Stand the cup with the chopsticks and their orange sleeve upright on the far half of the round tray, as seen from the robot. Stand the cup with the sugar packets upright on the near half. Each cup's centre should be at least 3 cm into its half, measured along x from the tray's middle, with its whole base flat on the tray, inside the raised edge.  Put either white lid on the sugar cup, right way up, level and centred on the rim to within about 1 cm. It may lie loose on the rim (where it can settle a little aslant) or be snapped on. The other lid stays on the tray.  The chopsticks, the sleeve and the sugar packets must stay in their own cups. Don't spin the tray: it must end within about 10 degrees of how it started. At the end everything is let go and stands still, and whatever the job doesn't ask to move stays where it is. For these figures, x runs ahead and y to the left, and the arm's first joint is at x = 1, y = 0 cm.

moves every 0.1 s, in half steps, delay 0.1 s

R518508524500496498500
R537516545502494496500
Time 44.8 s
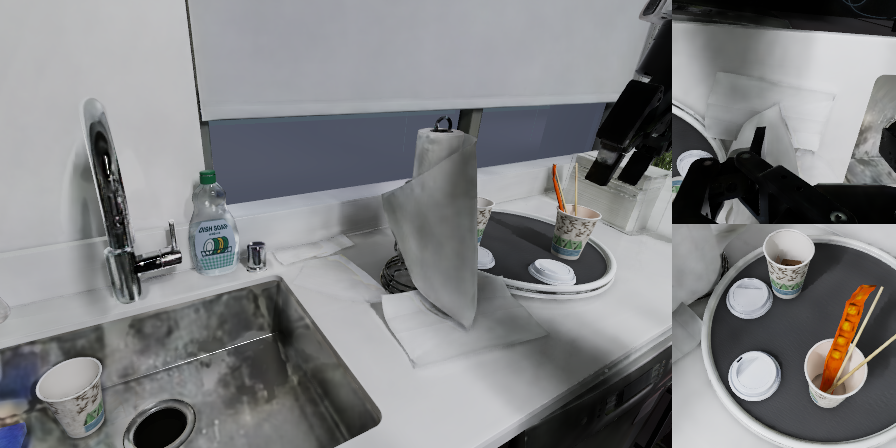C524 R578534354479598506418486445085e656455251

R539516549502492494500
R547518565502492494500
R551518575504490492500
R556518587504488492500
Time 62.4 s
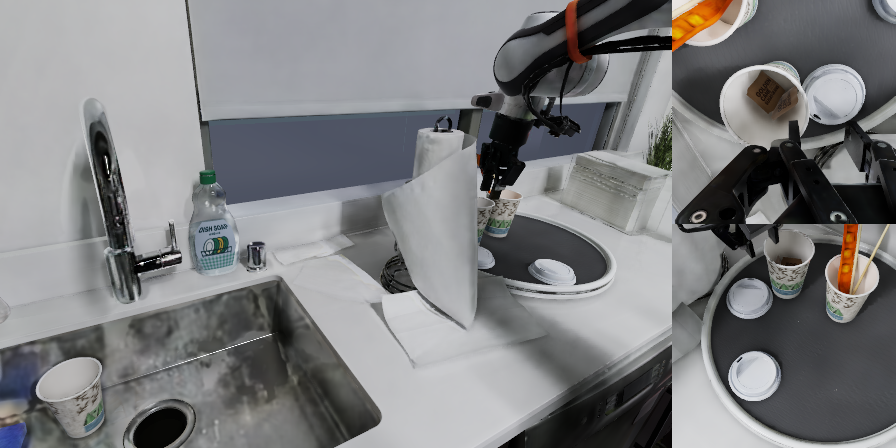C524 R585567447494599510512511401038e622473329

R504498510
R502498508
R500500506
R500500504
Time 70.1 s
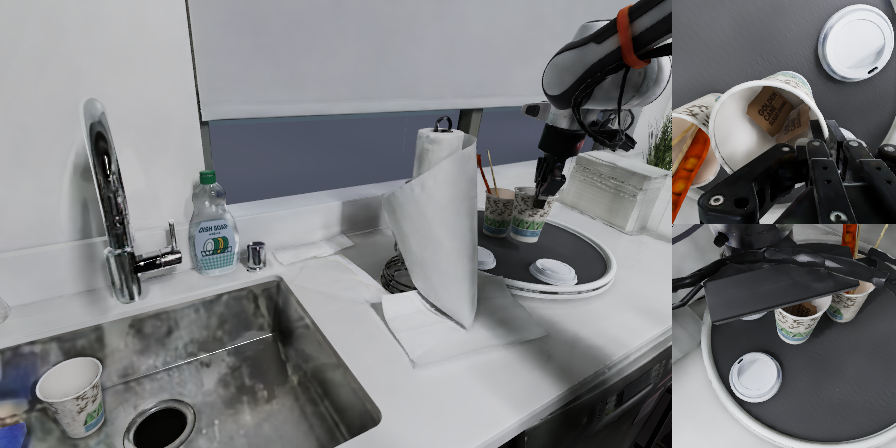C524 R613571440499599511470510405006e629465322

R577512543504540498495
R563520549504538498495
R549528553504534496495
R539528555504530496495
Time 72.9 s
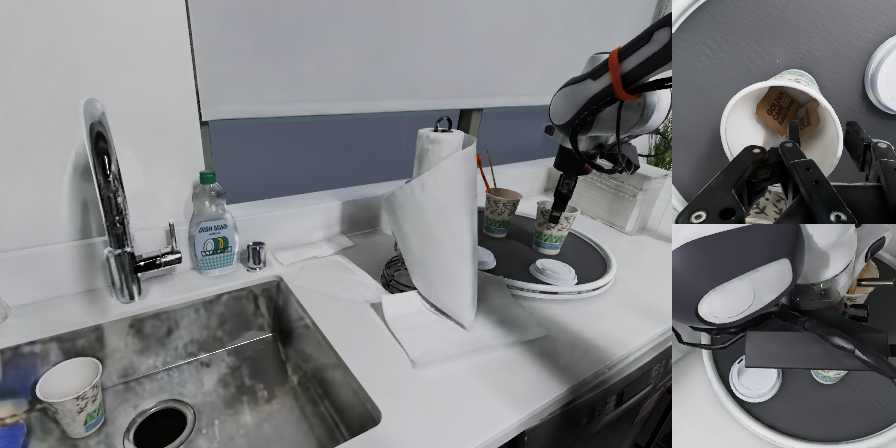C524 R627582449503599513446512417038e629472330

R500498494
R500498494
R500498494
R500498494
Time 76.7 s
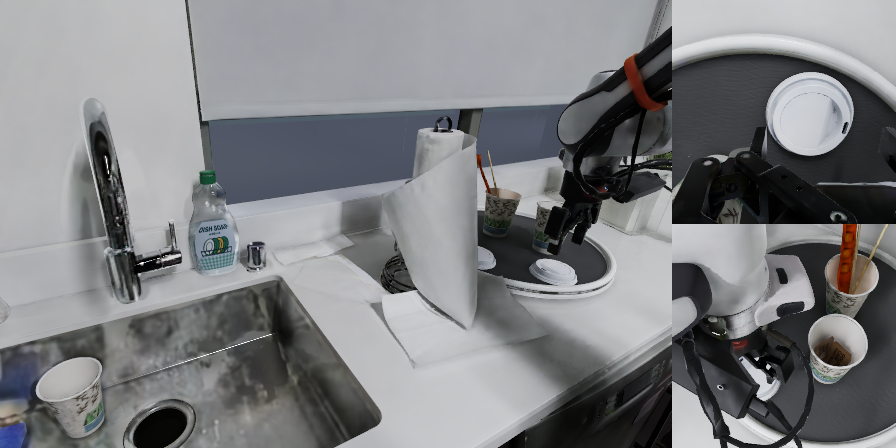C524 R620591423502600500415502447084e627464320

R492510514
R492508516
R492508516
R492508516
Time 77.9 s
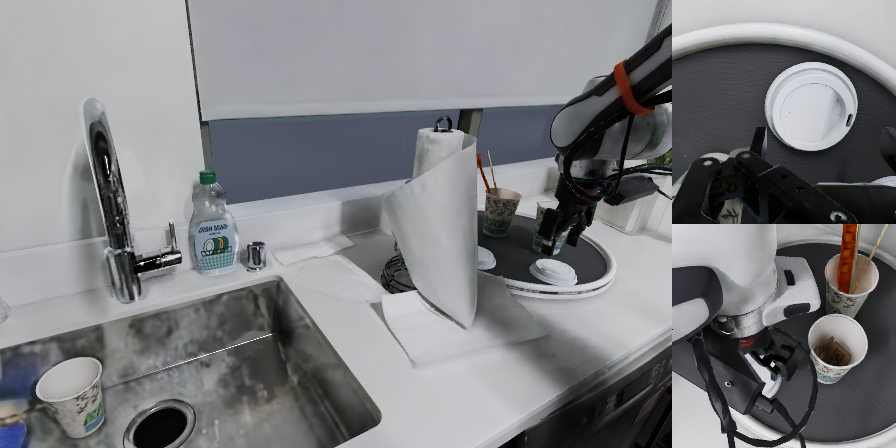C524 R619592425500600500414500449084e626466323

R502496494
R502496494
R502496494
R500496494
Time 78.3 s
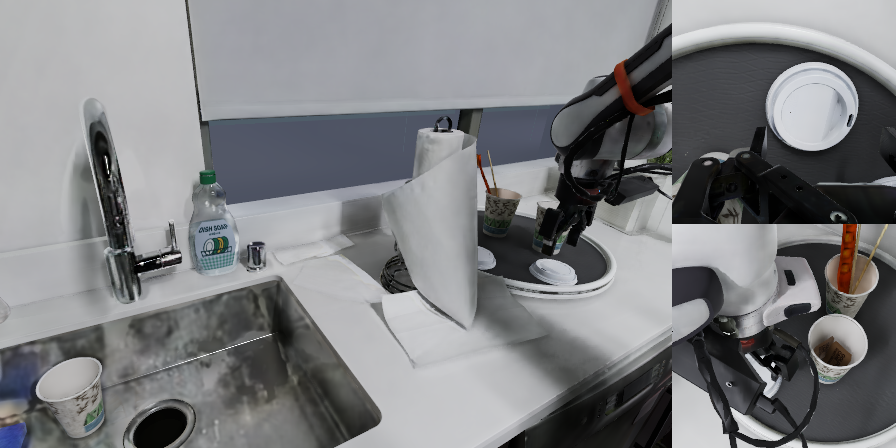C524 R619592425500600500414500449084e626466323

R500496494
R500496496
R500496496
R500496498
R500496498
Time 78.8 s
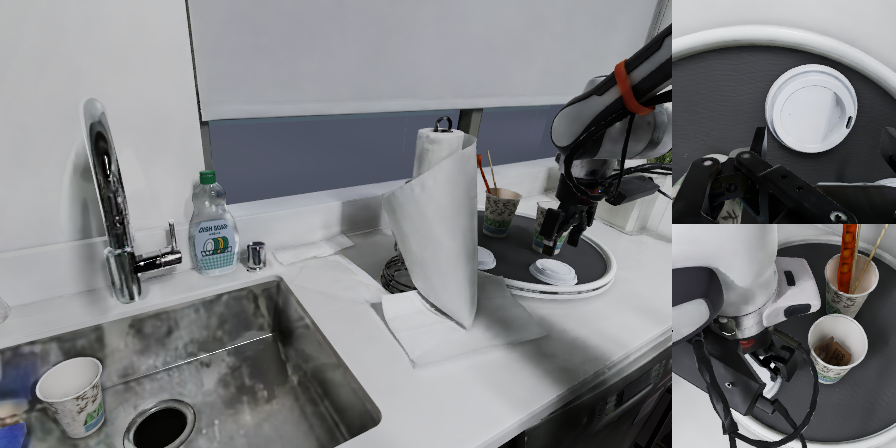C524 R619592425500600499414500449084e627466323

hold
hold
hold
hold
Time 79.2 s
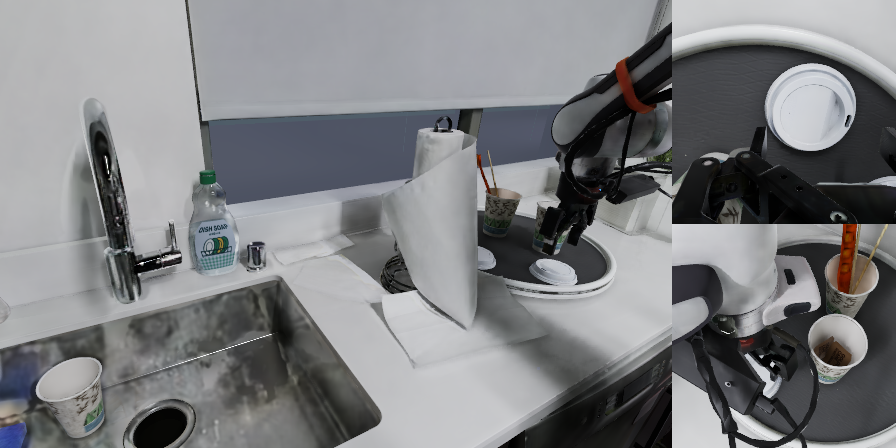C524 R619592425500600499414500449084e627466323

hold
R502508498
R506512500
R506530500
R504542500
R502550502
R498552506
R496550510
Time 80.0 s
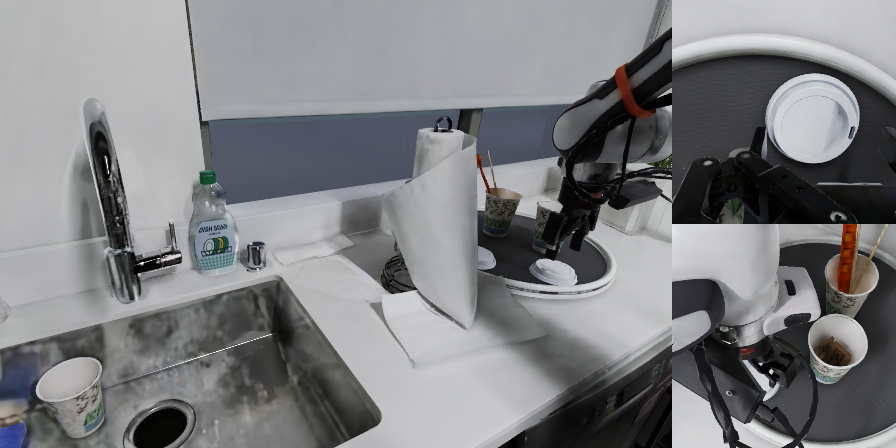C524 R620596423500600498414499449084e626467324

R496544512
R496538512
R496536512
R496534512
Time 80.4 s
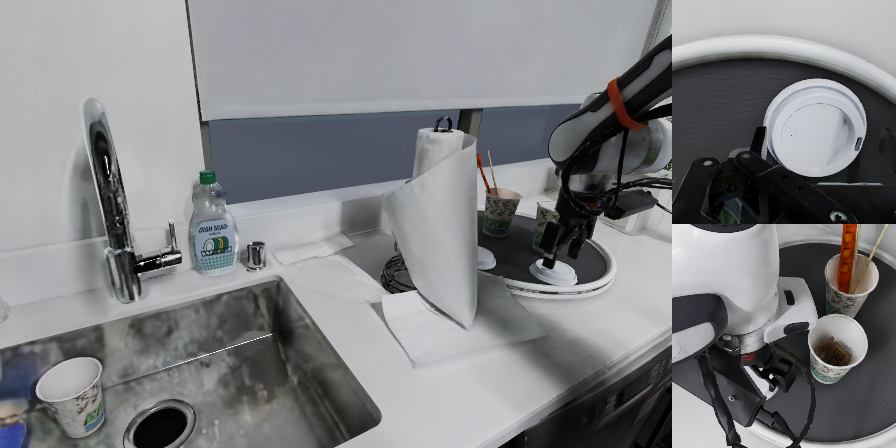C524 R620600423500600498414499449084e626469326

R496534512
R498528512
R498524512
R498518512
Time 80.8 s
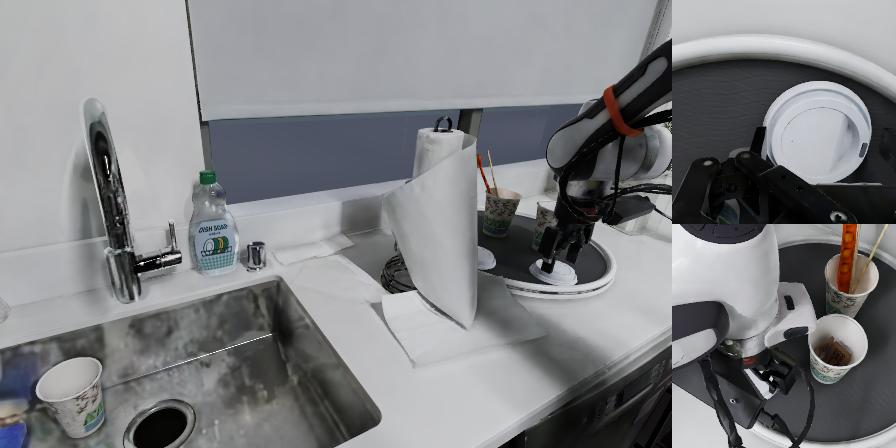C524 R620602423500600498414499449084e625470327

R496516512
R496514512
R496514512
R496514510
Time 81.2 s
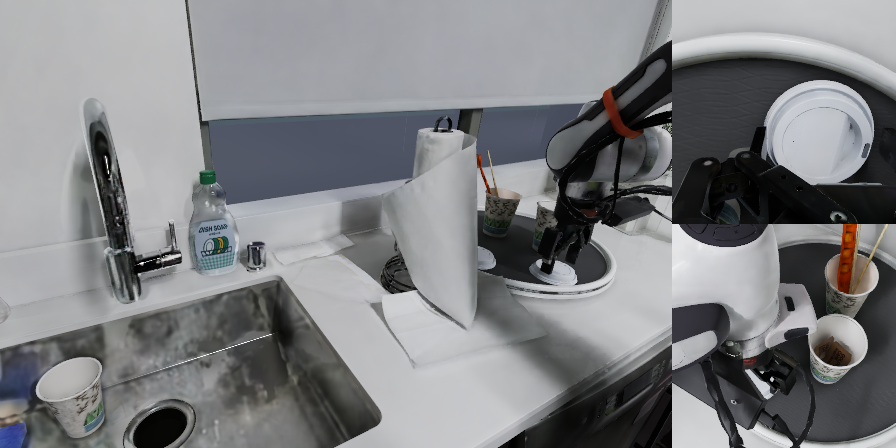C524 R620603424500600499414499449084e625470327

R498510506
R498506504
hold
R500498502500500500460
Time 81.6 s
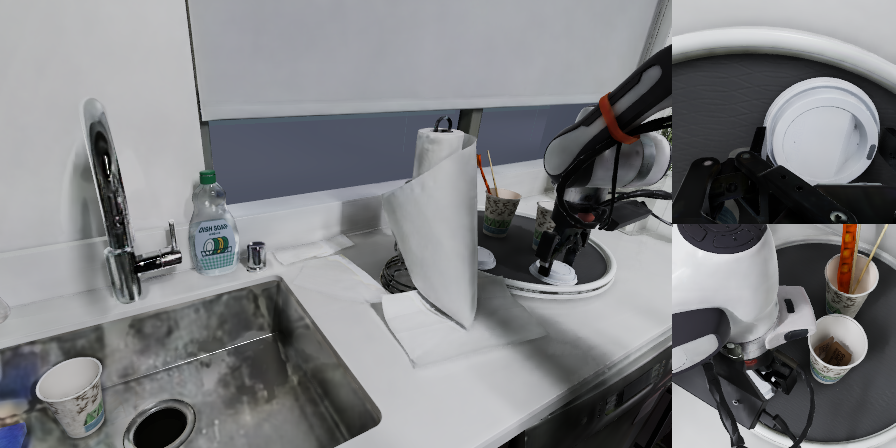C524 R620605424500600499414500449084e625471328

R500496502500500500460
R500496502500500500460
R500498500500500500460
R500498500500500500460
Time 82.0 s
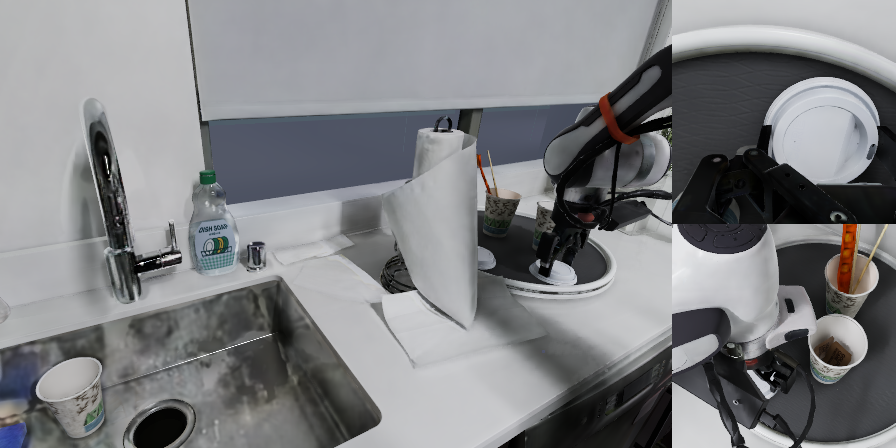C524 R620604425500600500414500449077e625471328

R500498500500500500460
R500474500
R500448500
R502408502
R504374500
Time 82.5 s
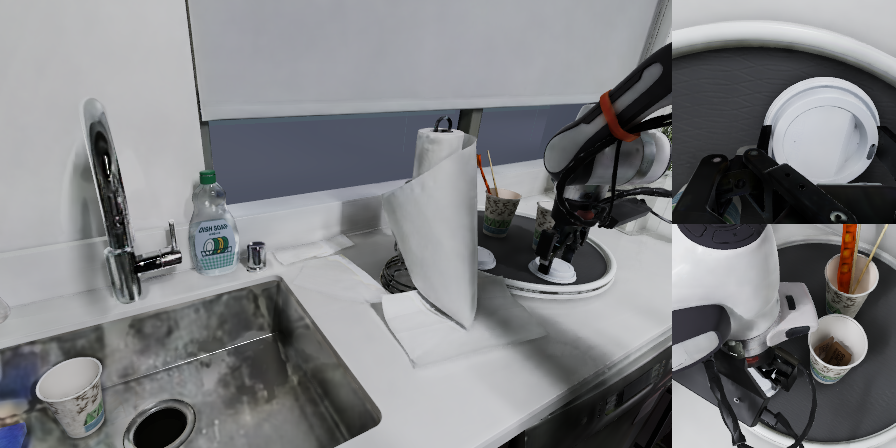C524 R619601426499600501414500449077e626469326

R512348508
R520338516
R531348539
R541364559496502494490
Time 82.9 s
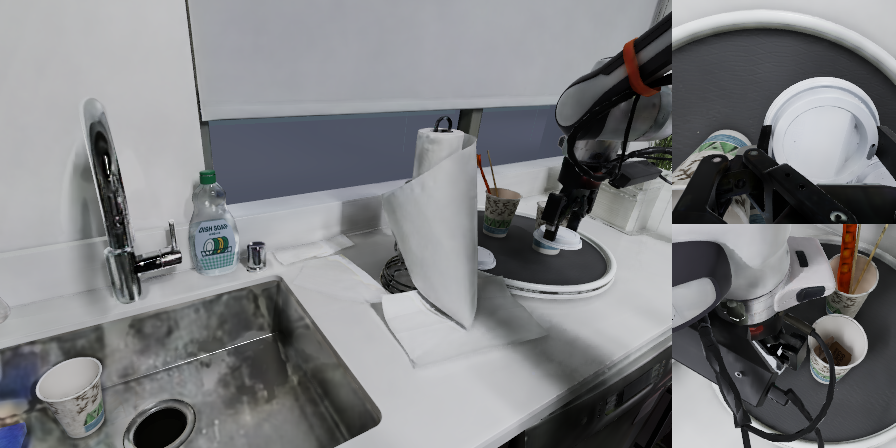C524 R619579430498600501415499448077e629465321

R548410577496502494490
R550450587496500494490
R548484591496500492490
R535506573494500492490
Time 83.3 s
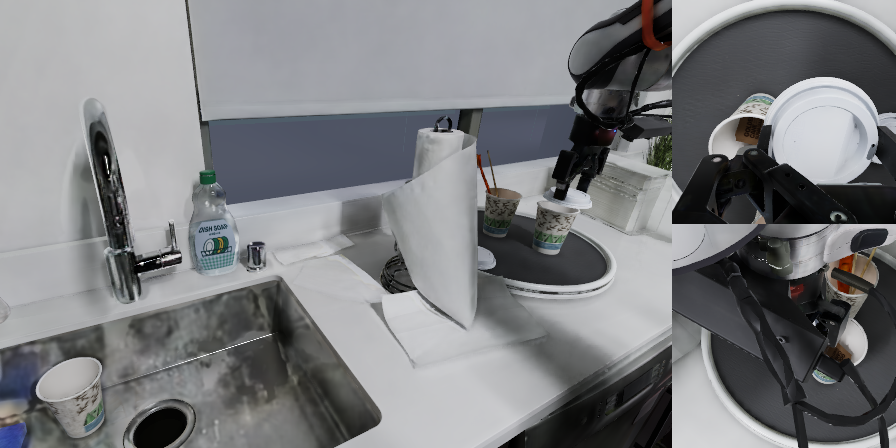C524 R626565440498600502414499448077e630466323

R525524566494500494490
R519530558494500496490
R517528552
R517524546
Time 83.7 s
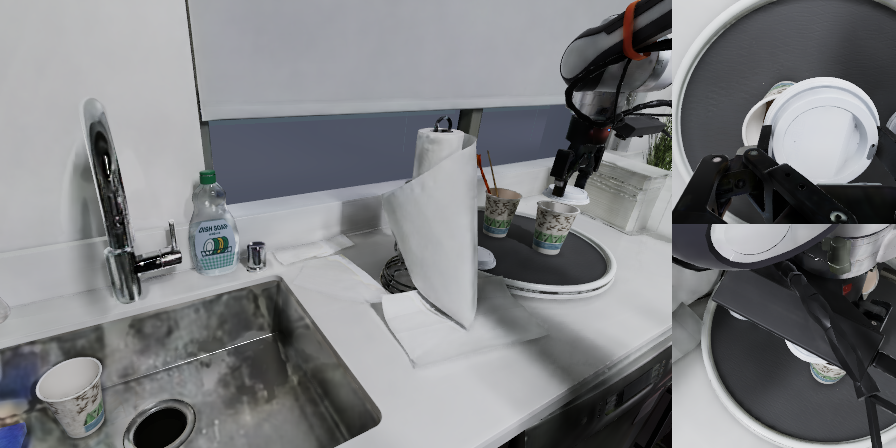C524 R629568448499600501414500448077e630472331

R513520540
R509512528
R504512518
R500514512
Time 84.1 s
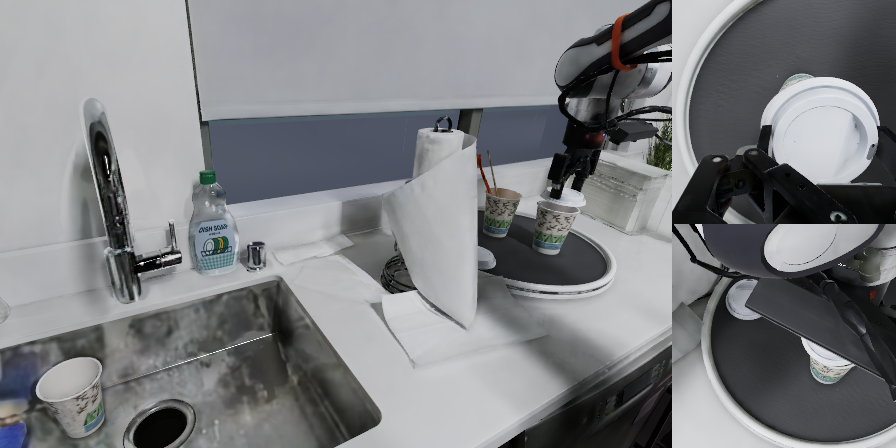C524 R631571453500600501414500448077e630476335

R500516508
R500518508
R502520508
R502518508
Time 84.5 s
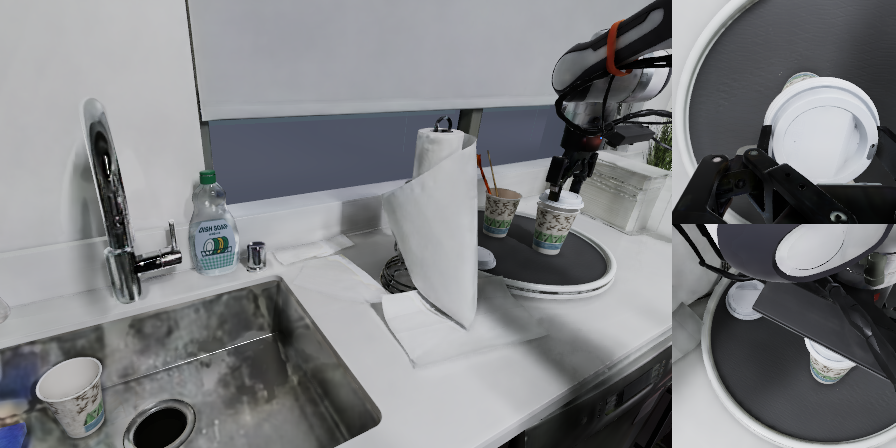C524 R631573454500600501414500448077e630478337

R500512506
R498506506
R498502506
R498502504
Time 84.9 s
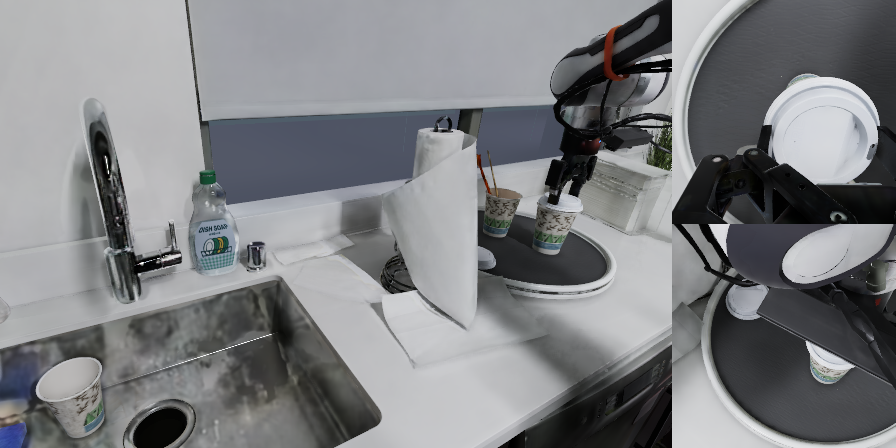C524 R632574454500600500414500448077e630479337

R498502504
hold
hold
hold
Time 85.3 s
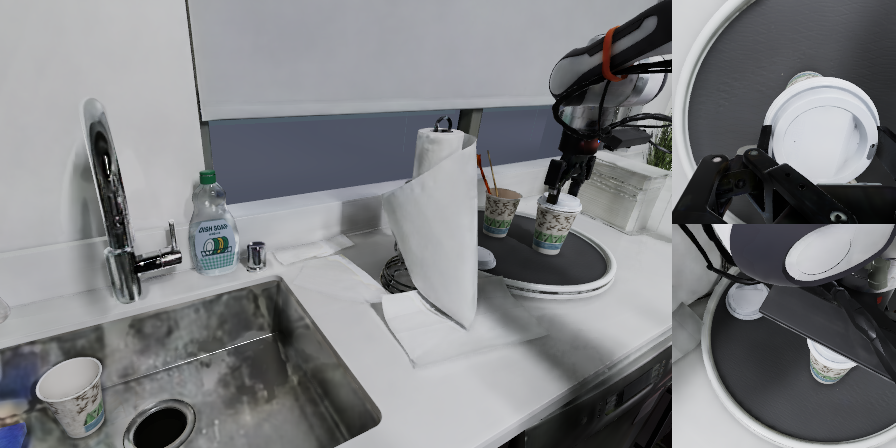C524 R631575455500600500414500448077e630480338

hold
hold
hold
hold
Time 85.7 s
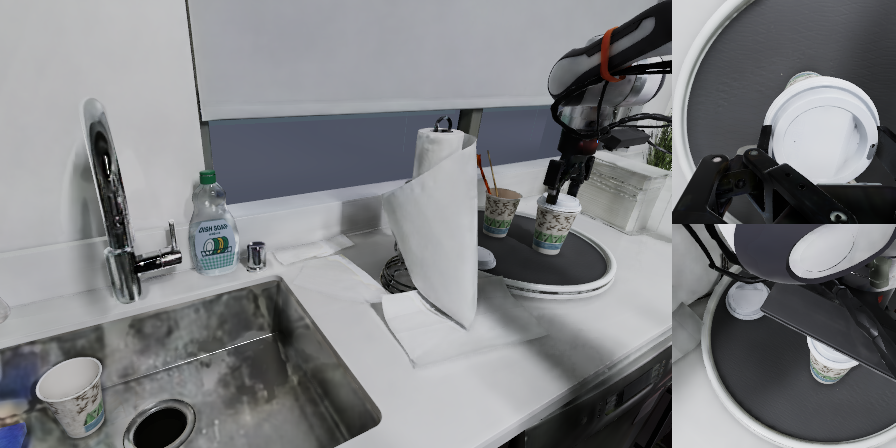C524 R631575455500600499415500448077e630480338

R500506498
R500512498
R500512498
R500514498
R500516500
R500516500
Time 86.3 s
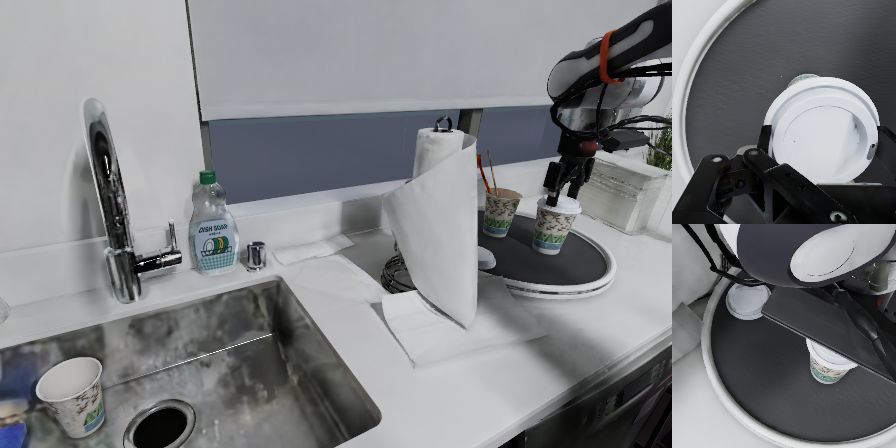C524 R631576455500600499415500448077e630481339

R500518500
R500520500
R500522502
R500520502
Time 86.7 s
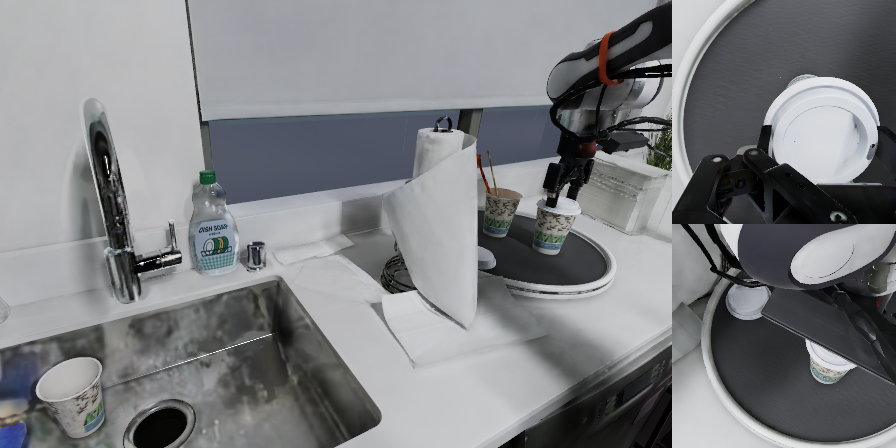C524 R631577454500600498414499448077e630481339

R502520502
R502518502
R500512504
R500512504
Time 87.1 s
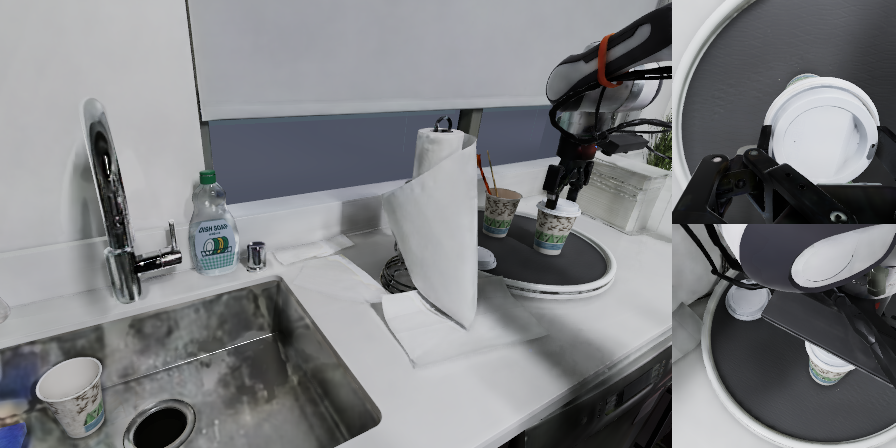C524 R631578454500600498414499448077e630481339

R500512504
R500512502
R500512500
R500512496
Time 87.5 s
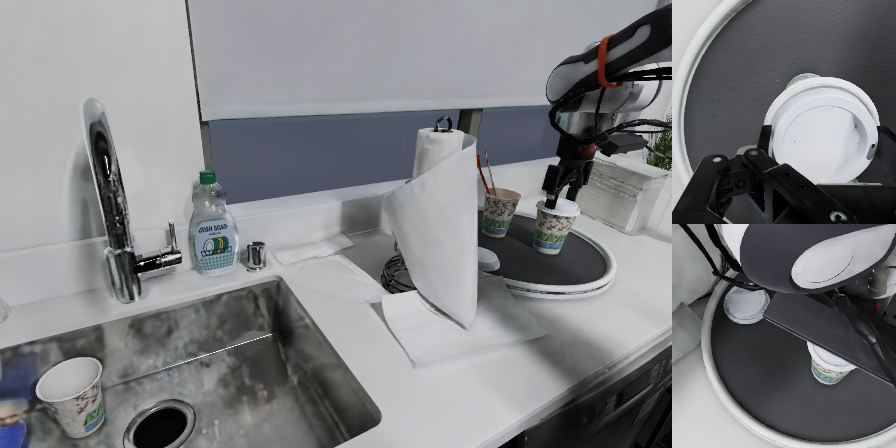C524 R631578455500600499414500448077e630481339

R500510494
R500510492
R500510492
R500508492500500500514
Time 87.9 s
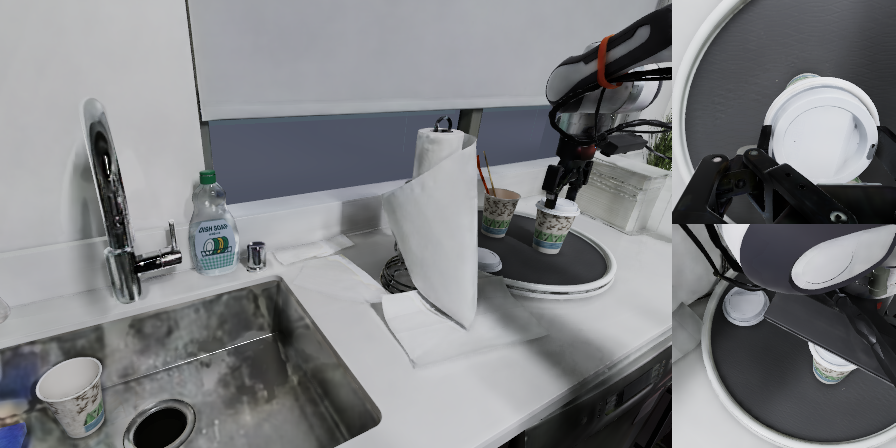C524 R632578456500600500414500448077e630481339

R500504492500500500508
R500494492500500500508
R498480494
R498434494
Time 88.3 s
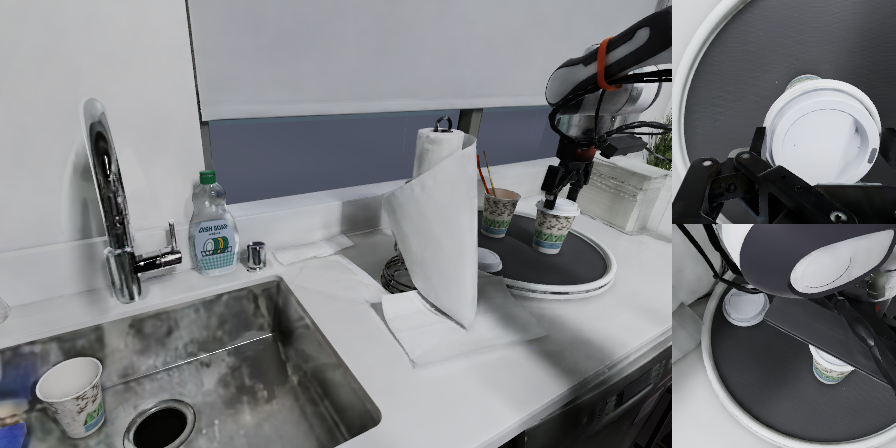C524 R632579455500600500414500448085e630481339

R498394494
R498352492
R502326490
R506360488
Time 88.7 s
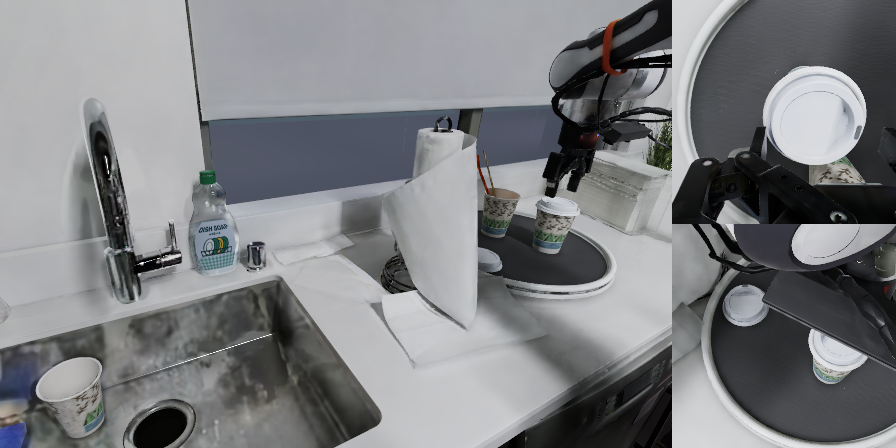C524 R630566456499600501415499448085e630479337

R510408488
R512456488496502494500
R510482488496502494500
R510488488496502494500
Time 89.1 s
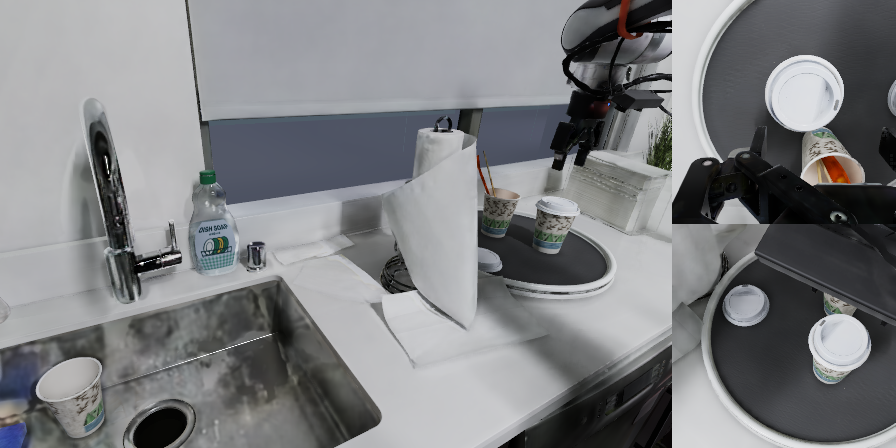C524 R630556456498600501415499448085e631476335

R506486492
R504486496
R500486498
R500490498
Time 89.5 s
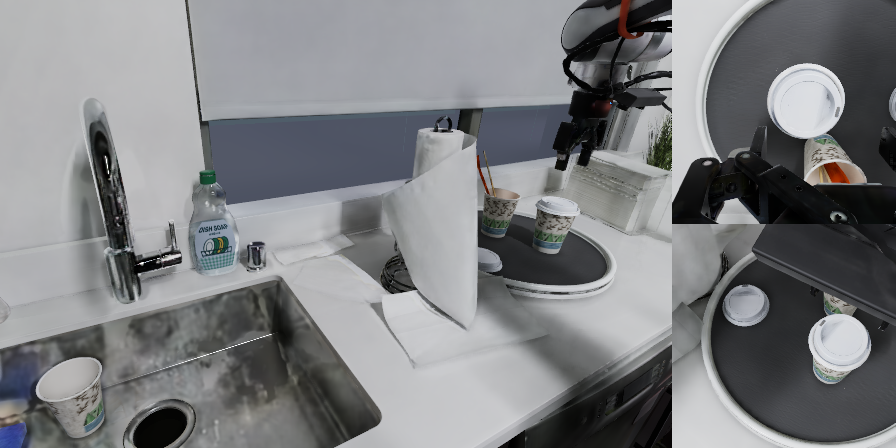C524 R631555455500600500414500448085e631476335

R500494498
hold
hold
hold
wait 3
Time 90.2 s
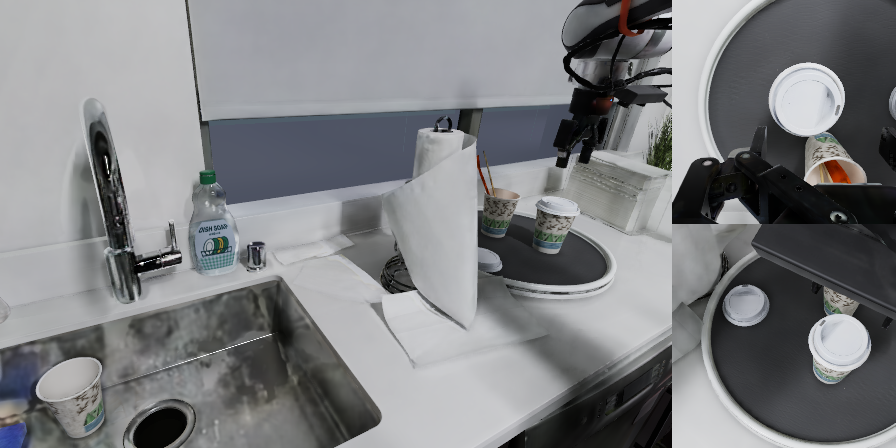C524 R632554455500600500414500448085e631476335

hold
hold
hold
hold
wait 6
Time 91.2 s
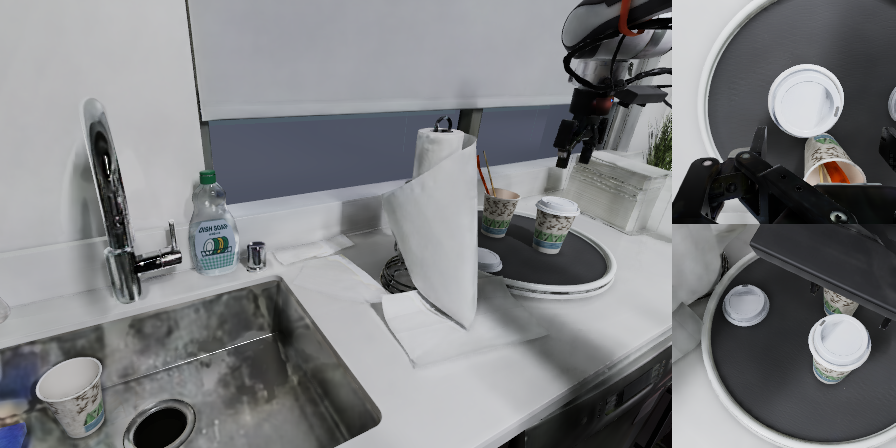C524 R632554454500600500414500449085e631476335

hold
hold
hold
hold
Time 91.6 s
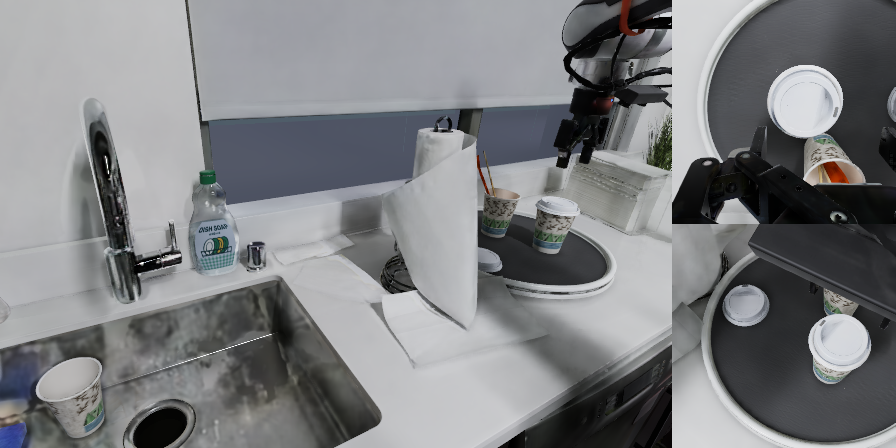C524 R632554454500600500414500449085e631476335

done
